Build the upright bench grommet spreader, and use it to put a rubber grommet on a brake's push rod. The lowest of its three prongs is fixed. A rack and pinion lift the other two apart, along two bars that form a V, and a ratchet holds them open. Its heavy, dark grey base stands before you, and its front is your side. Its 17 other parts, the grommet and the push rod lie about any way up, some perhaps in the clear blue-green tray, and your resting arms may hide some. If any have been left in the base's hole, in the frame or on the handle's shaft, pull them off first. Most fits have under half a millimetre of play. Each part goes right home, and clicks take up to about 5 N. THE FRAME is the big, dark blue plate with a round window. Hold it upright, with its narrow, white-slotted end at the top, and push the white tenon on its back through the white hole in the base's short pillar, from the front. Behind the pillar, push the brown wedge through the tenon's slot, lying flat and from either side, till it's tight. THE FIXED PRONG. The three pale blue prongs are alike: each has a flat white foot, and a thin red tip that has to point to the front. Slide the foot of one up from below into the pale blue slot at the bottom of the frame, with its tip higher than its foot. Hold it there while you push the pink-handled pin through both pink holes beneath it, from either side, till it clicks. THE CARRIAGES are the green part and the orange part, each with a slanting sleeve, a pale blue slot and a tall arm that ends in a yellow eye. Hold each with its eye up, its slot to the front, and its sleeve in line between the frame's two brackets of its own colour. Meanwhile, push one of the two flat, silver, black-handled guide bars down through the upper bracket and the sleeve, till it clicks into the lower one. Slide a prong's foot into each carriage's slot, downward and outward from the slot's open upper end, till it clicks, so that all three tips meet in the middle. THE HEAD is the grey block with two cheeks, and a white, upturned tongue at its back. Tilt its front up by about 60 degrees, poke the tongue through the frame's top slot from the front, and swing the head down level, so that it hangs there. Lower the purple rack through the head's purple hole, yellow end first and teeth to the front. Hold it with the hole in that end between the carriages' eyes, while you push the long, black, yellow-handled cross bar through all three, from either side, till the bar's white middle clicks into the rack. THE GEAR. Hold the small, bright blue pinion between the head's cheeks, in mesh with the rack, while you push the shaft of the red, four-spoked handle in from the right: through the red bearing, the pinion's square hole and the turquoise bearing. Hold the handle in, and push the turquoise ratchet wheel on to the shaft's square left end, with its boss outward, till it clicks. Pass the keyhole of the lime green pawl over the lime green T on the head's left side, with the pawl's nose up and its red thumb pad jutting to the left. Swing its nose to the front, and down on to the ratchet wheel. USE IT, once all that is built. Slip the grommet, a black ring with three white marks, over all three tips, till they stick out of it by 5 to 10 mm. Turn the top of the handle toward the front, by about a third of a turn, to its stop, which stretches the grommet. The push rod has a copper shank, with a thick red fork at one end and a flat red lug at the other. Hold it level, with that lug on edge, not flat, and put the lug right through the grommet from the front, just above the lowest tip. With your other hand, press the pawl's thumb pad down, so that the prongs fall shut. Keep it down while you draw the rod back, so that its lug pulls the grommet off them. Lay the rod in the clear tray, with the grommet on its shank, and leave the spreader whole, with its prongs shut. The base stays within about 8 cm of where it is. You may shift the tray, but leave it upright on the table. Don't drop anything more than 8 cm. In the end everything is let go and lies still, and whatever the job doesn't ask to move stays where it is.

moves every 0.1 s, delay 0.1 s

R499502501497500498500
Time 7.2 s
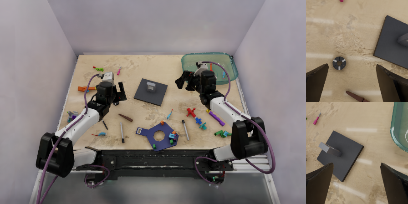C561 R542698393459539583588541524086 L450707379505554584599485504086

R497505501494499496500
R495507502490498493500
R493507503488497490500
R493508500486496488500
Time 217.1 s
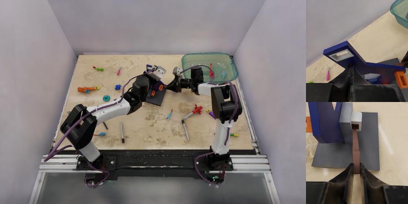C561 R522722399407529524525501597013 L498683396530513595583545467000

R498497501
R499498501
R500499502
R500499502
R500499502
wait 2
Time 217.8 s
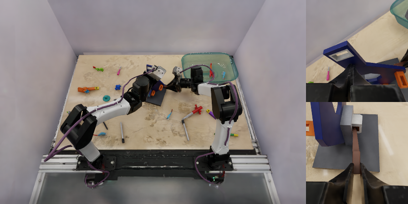C561 R521721399407529524525501597013 L498683396530513595583545467000

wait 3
R499501500
R497501501
R496501501
R494501501
R493501501
R493501501
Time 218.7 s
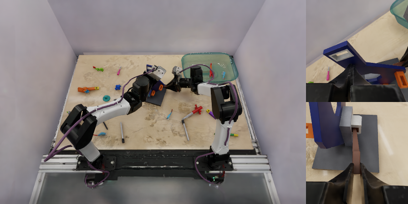C561 R521721399407529524526501597013 L498683396530513595583545467000

R493501502
R493501502
R494501502
R495501502
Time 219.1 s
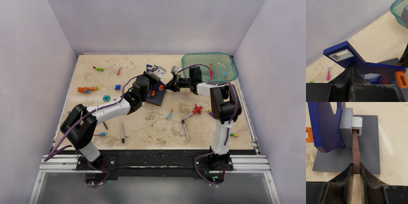C561 R519721399408530524526502597013 L498683396530513595583545467000

R496501502
R496501502
R497501502
R497501502502499502490
R498501502
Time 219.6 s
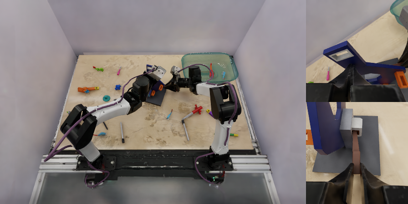C561 R519721399408530524526502597013 L498683396530513595583545467000

hold
hold
hold
hold
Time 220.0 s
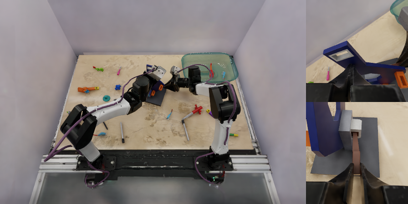C561 R518721400407529524526501597013 L498683396530513595583545467000

hold
R498500499
R496500499500499499490
R494499500
R492499500499499498490
R490498500
R489498501498500497490
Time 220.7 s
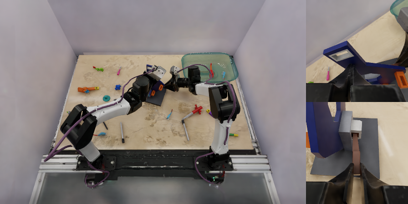C561 R517721400407528524525501597013 L498683396530513595583545467000

R489498500
R490497500
R490497500499499499490
R491496500
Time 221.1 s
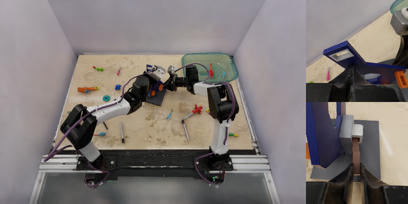C561 R515721400407530523525500597013 L498683396530513595583545467000

R490495500
R489494499500498500490
R488494499
R486493499
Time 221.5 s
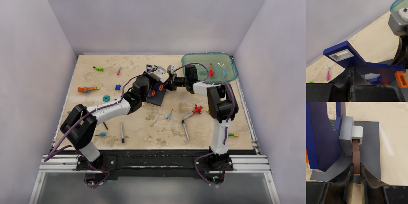C561 R514721401407530523525501597013 L498683396530513595583545467000

R483492499502498500490
R481492500502497501490
R482491500503497500490
R482490500503497500490
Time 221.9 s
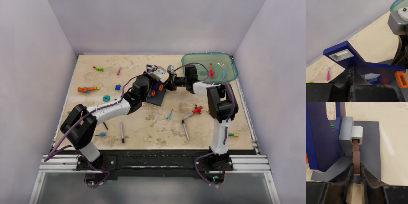C561 R514721401407530523525503597013 L498683396530513595583545467000

R482491501504497500490
R482492501504497500490
R482492501504497500490
R483494501504497500490
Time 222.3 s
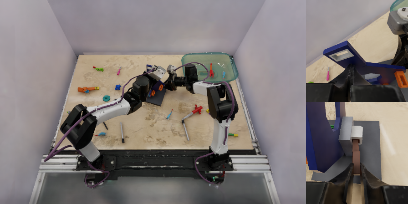C561 R514721401408530523525503597013 L498683396530513595583545467000

R482493500504497501490
R482493499504497501490
R482492498505497501490
R482491498505497500490
R482491499505497500490
R482490500505497500490
R482491500505497501490
R482492500505497501490
R482492500505497500490
R482492500505497500490
R482492500505497500490
R482492500505497501490
R482492500505497501490
R482492500505497500490
R483492500505497500490
R482492500505497500490
R482492500505497500490
R482492500505497501490
R482492500505497500490
R482492500505497500490
R482492500505497500490
R485493500504497500490
R488494500503498500490
R491496501503499500490
R495497501502499500490
R497498501501499500490
R499499501501500500490
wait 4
R499499501501500500514
R499499501501500500510
R499499501501500500509
